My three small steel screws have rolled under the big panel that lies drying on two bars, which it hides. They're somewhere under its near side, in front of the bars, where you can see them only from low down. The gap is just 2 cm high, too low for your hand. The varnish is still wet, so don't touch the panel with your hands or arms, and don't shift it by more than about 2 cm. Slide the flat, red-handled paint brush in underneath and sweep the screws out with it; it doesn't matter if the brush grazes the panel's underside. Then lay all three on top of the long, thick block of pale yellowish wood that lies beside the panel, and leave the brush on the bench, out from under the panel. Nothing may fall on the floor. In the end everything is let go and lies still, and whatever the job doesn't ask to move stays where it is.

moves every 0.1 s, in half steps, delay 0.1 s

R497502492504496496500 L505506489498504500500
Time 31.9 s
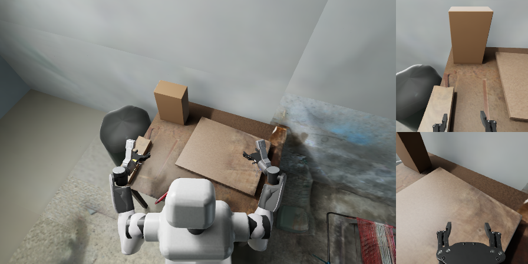C557 R577802411476557579597505526070e571795288 L416803411521558579597500475071e420792284

R494504482505494489500 L510512477498506502500
R486510461510486477500 L521528448494514505495
R479512444517478466500 L533542425490520505495
R471522422520472456500 L541558402487526507491
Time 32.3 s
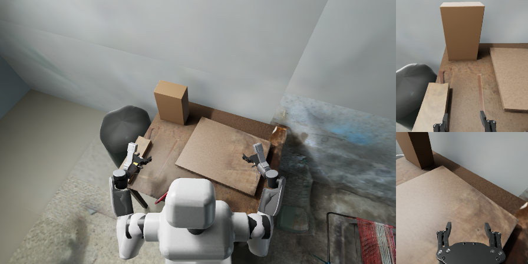C557 R575802406477554581594491533070e571794280 L419807404526560576595501468068e419790277

R470526412523468448500 L550566387485530507494
R465532407523466446500 L551570379483532510490
R465534405521466448500 L551570377483532510493
R463536407521466448500 L553570378483532510490
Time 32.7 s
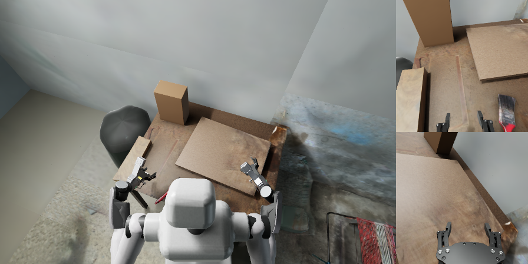C557 R570804391477546586573449546070e571786257 L429819383537568563586502448057e416783260

R465536411523466448500 L553570376483532508494
R462540413521464448500 L548560391484530505492
R464542417521466448500 L541554404486526505495
R463546423523466450500 L530536435492518505500
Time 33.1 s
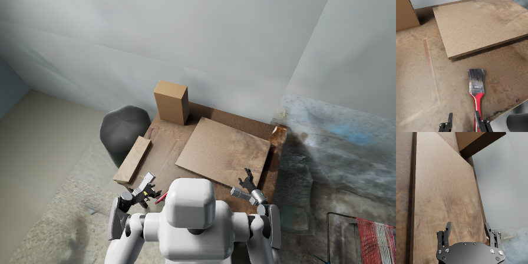C557 R562810373471538588527415545070e571771239 L440833359545577546571500430045e413772248

R463548427521466450500 L520524456494510503500
R465550431521466450500 L510510481
R466548437523466450500 L503502492
R466552439523466450500
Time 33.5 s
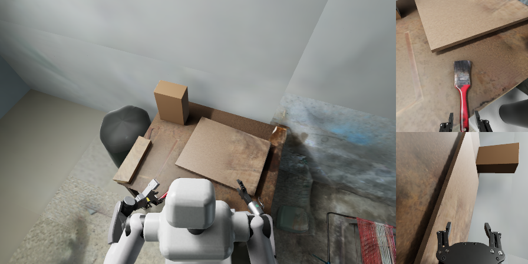C557 R556819361463534587481406529070e572763232 L442836354546578542568499427045e413769245

R466550443523466450500
R467546447522468454500
R469540453520472458500
R479530466511482473500
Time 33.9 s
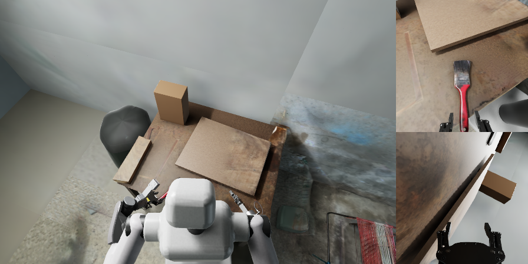C557 R550827351456533584445417504070e576758231 L442836353546578542568499427045e413769244

R486520477507488485500
R493508489503494494500
R497504494
hold
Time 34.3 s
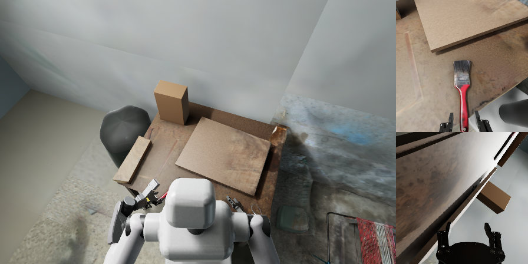C557 R548830348454533582439421499070e577757231 L442836353546578542568499427045e413769244

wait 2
L500514502
L502526502
L502540502
L502546504
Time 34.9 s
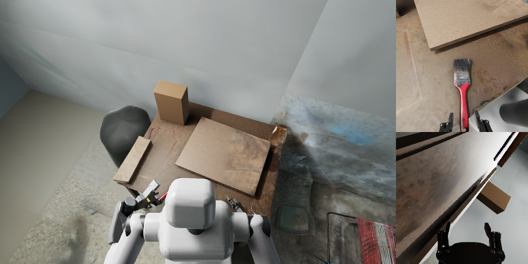C557 R548830348454534582439420499070e577757231 L442839353546578542568500426045e413770245

L502540504
L502530502
L502514502500500500460
L500506502500500500460
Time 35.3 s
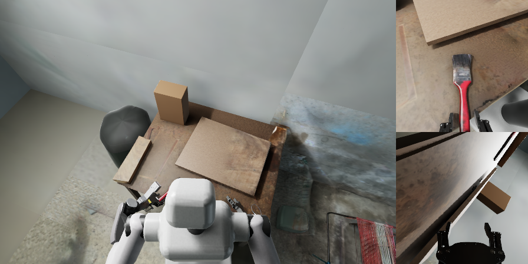C557 R548830348454534582439420499070e577757231 L443846354546578542568499426039e414772246

L500502502500500500469
L500502502500500500479
L500500502500500500479
L500500502500500500479
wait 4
L510494501
L518486500
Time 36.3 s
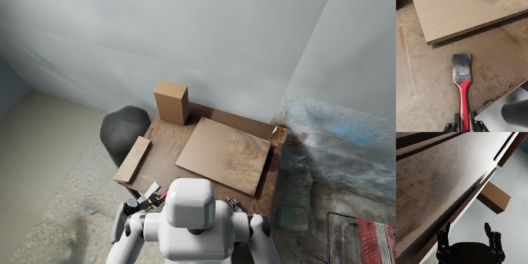C557 R548830348454534582439420499070e577757231 L443846354546579541568499426023e414772247

L535484505
L545486506
L571492509
L592496513
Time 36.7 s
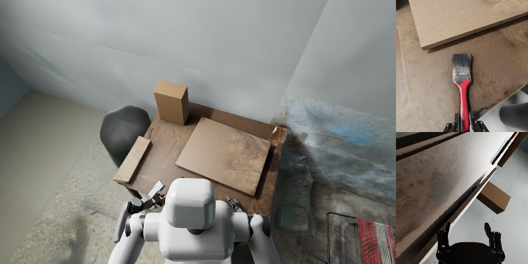C557 R548830348454534582439420499070e577757231 L450844354545579541568499427023e416773247

L608496514500502498490
L610494516
L611494522502504498490
L609494524
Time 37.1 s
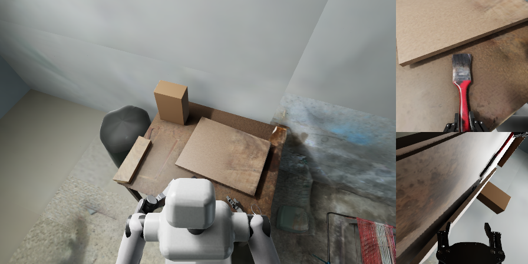C557 R548830348454534582439420499070e577757231 L469845357545580540567499426023e421779251

L593496531500502500490
L582496536
L571496548
L565498550
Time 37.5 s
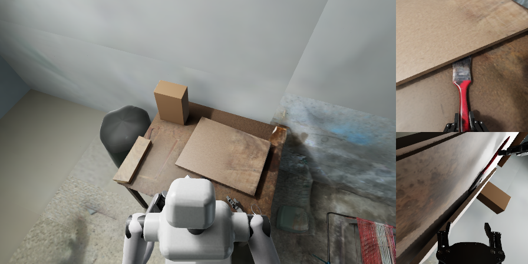C557 R548830348454534582439420499070e577757231 L486845363545580539567499425023e429787260

L559498555
L559500555
L545500548502498498490
L528498540502494498490
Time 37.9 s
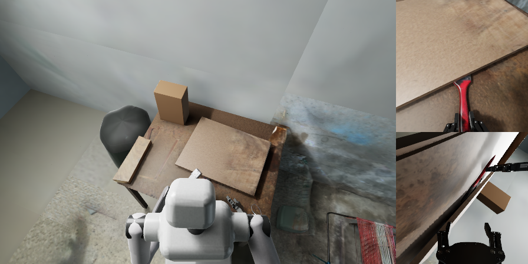C557 R548830348454534582439420499070e577757231 L498846372545580540567499425023e436793270

L489498529500484500490
L464498520500478500490
L447500517500474500490
L447502515498474500490
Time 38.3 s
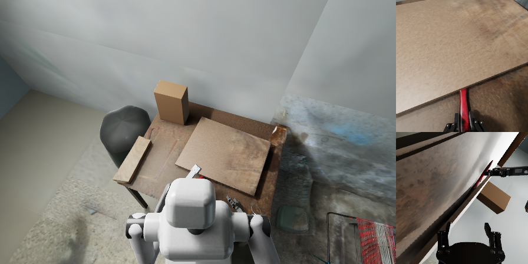C557 R548830348454534582439420499070e577757231 L493846378539580546576500435023e441794272

L446500519498474500490e503498494
L446498521500476500490e500500498
L444500525500474502490
L446500525498470500490
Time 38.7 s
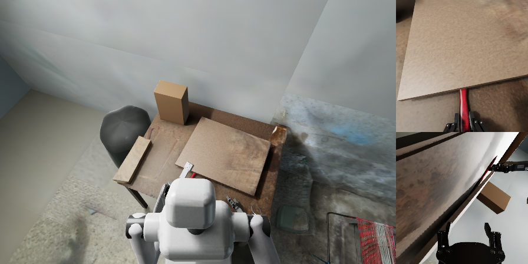C557 R548830348454534582439420499070e577757231 L484846382531580551585500448023e444793270

L452500521498468498490
L454500518498466500490e536498499
L457502516498464498490e536496501
L458502518500464500490
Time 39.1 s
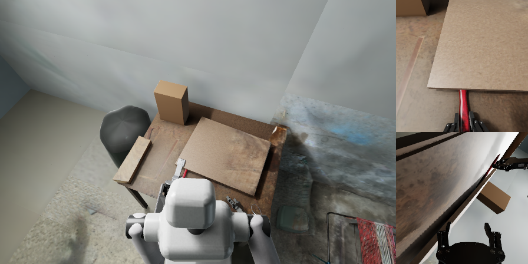C557 R548830348454534582439420499070e577757231 L474845387519581556595499469023e451793270

L453500514500464500490
L455500510498464498490e519498506
L446502505498470498490
L440500508500476502490
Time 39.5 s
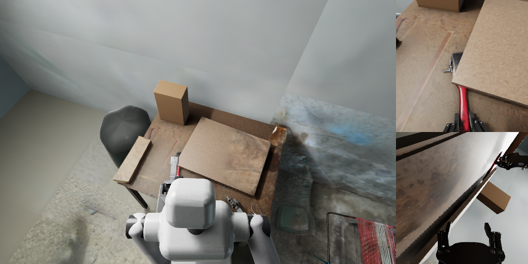C557 R548830348454534582439420499070e577757231 L464846389505581558600499494023e458792271

L438500504500482500490
L442498502500488500490
L448498499500492502490e460506500
L460496498e450508499
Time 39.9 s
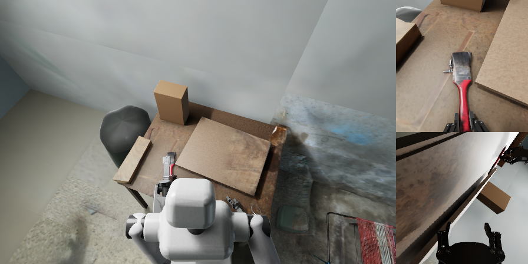C557 R548830348454534582439420499070e577757231 L453846389498582558600498506023e456793271

L474496498
L490498501
hold
hold
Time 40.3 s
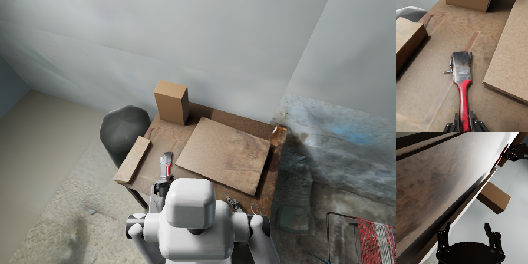C557 R548830348454534582439420499070e577757231 L450846389497582558600499506023e451793271

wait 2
L503496490500502500490
L508492479502506500490
L496494454502518500490e427486453
L478496438500526500490e388474438
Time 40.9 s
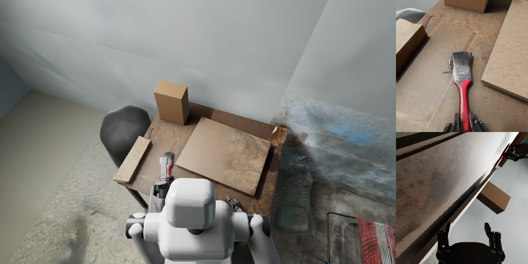C557 R548830348454534582439420499070e577757231 L450844387500581559600498502023e447792268

L448500421498538504490
L440500413500546502490
L431506424501548506490
L438510438499550506490
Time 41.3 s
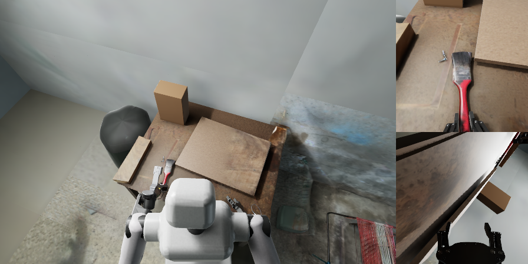C557 R548830348454534582439420499070e577757231 L441844371520580557595498470023e418781256

L454512460498538504490
L473518468498524502490
L487508485500510500516
L493502493498502500516
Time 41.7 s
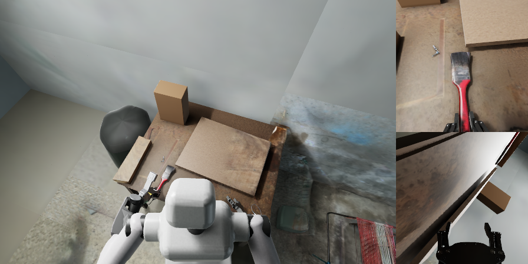C557 R548830348454534582439420499070e577757231 L436845366529580553588499453023e403770254

L498498498500500500514
hold
hold
hold
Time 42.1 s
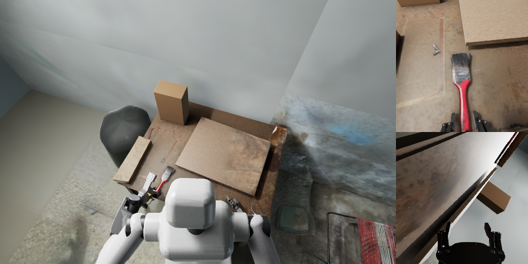C557 R548830348454534582439420499070e577757231 L435845366529580553588499453038e402770254

hold
L500488498
L500474498
L503462510500496498500
L502460522500494498500
L506474560506482495500
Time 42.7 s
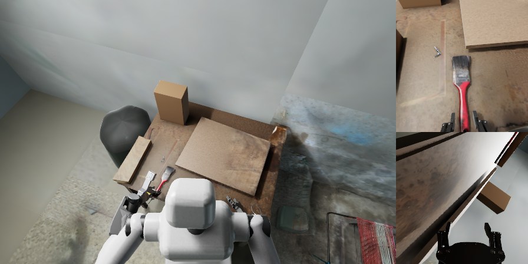C557 R548830348454534582439420499070e577757231 L435840366529580552589498454038e403770254

L507490592509472493500
L515500617511464487491
L515500635513460487491
L520500643513458485489
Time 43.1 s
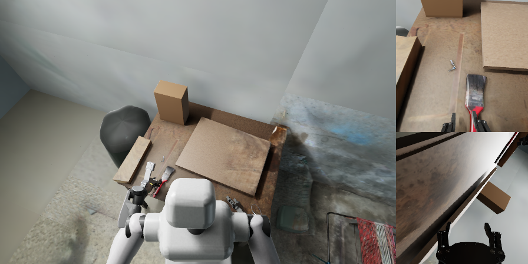C557 R548830348454534582439420499070e577757231 L435839384520576562596496474033e414783264

L520502645513458485494
L520500625511464487493
L518498607509470489495
L513498573505480491500
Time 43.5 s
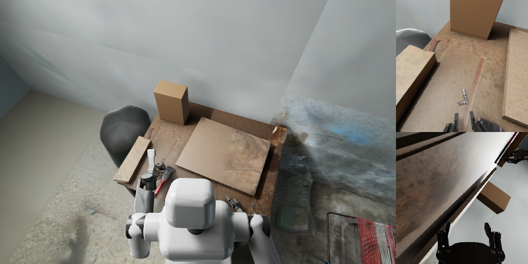C557 R548830348454534582439420499070e577757231 L437840410507570571599489501022e433795281

L511498547503488494500
L502500522502494498500
L501500508e491500507
Le488500503
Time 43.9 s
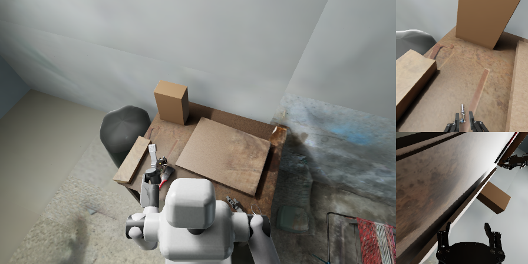C557 R548830348454534582439420499070e577757231 L439840417504568573599486508020e440797289

hold
hold
hold
hold
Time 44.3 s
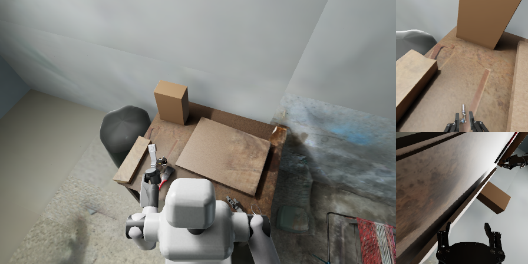C557 R548830348454534582439420499070e577757231 L439840417503568573599486508020e438797289

hold
L503508508
L504518516
L504526520
L502528520
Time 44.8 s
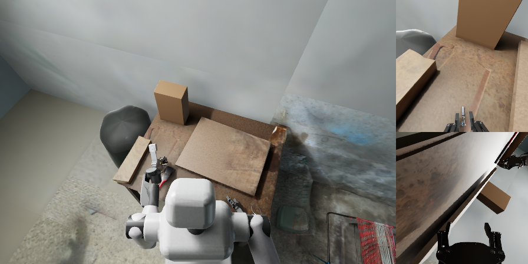C557 R548830348454534582439420499070e577757231 L439843420504568573599486508020e438797291

L501524514e479498514
L501520508e477498510
L496514502500502502490
L498510500500500502490
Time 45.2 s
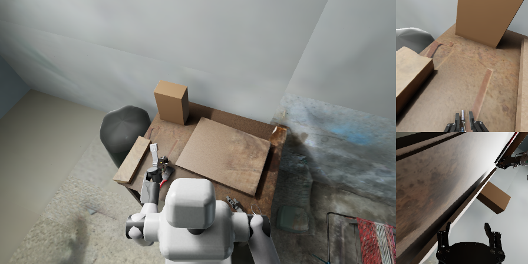C557 R548830348454534582439420499070e577757231 L440847422504568573599486508019e436796294

L498504500500500502484
L498504500500500500489
L498502500500500500494
L498502498498500500494
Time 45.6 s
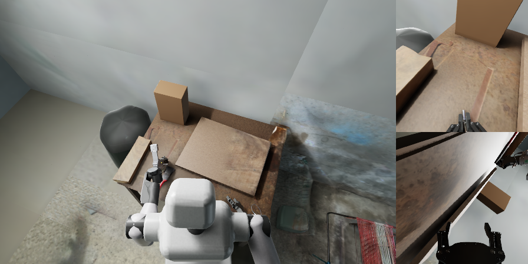C557 R548830348454534582439420499070e577757231 L440848422504568573599486508007e435796294

L498498498498500500494e486498501
L498496498e484498502
L498482500
L500468500
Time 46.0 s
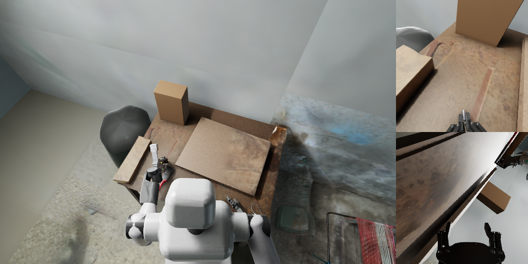C557 R548830348454534582439420499070e577757231 L440847422504569573599486508007e434796294

L498458502
L498460502
L498476502
L500490502
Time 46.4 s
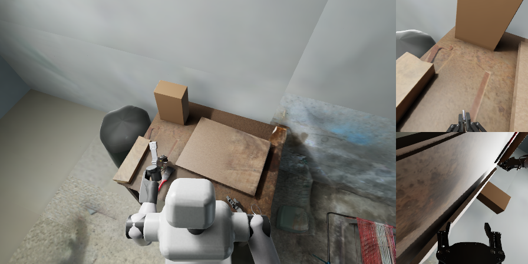C557 R548830348454534582439420499070e577757231 L439841422504569573599486508007e434796294

hold
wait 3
L488494499
L478488498
L451472495
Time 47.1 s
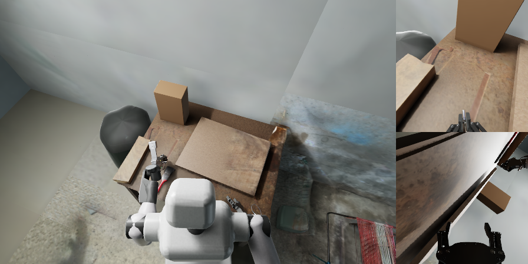C557 R548830348454534582439420499070e577757231 L438839422504568573599486508007e433796294

L433462490
L401456489
L386456489
L370470486
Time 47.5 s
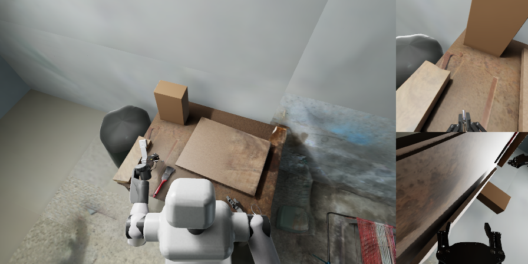C557 R548830348454534582439420499070e577757231 L421831420505568573599485507007e423793293

L368484484
L378500483
L392506486
L427518489
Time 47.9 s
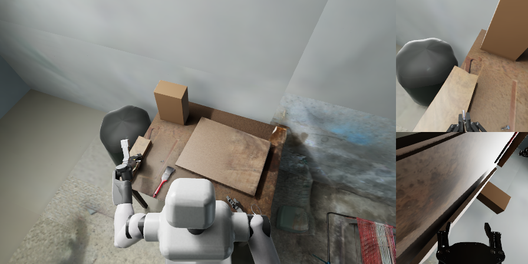C557 R548830348454534582439420499070e577757231 L401828418505568573599485507007e412789291

L447524491
L477530494
L490530497
L500524496500500500514
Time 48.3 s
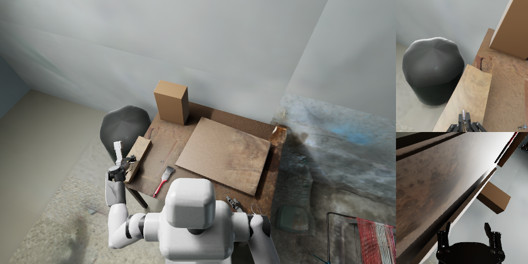C557 R548830348454534582439420499070e577757231 L392832417504568573599486508007e407787290

L502514498500500500511
L502508498500500500508
L502504498
L500504498
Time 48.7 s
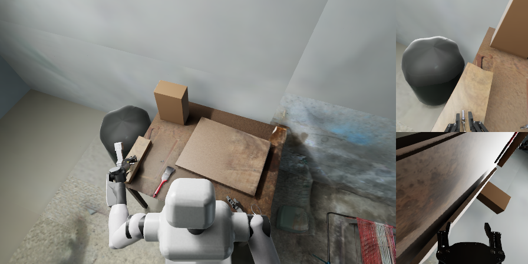C557 R548830348454534582439420499070e577757231 L392834417504568574599486508017e408787290

L500504498
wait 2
L500490498
L500478498
L510468501500508500500
L520468500500516502500
